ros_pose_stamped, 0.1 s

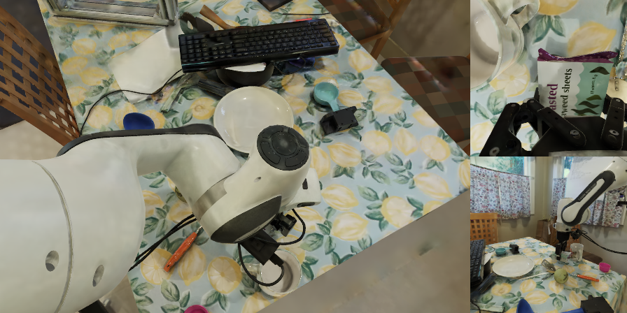R 643 -97 41, 0 1 -100, 0 100 1, 77. Camera 462 -176 717, 34 29 -89, 66 -75 0
pose: {position: {x: 0.6432, y: -0.0972, z: 0.0413}, orientation: {x: -0.001, y: 1.000, z: 0.006, w: 0.001}}
gripper: {position: 0.0766}

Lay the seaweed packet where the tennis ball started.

pose: {position: {x: 0.6466, y: -0.0984, z: 0.0295}, orientation: {x: 0.012, y: 1.000, z: 0.002, w: 0.000}}
gripper: {position: 0.0762}
